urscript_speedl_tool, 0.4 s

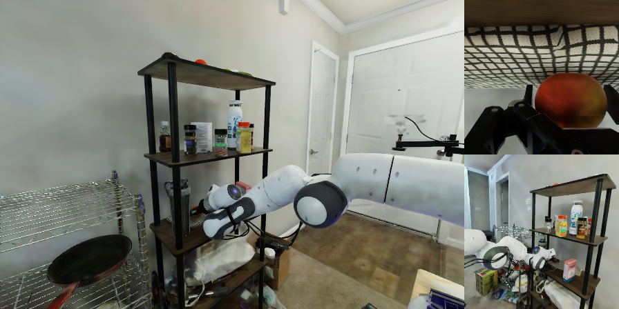R -194 469 900, -60 56 56, -68 0 -73, 73. Camera 149, 0 17 98, 100 -1 0

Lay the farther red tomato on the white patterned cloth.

speedl(in_tool([0.002, -0.001, -0.003, 0.00, 0.00, 0.00]), a=5)
rq_move(44)
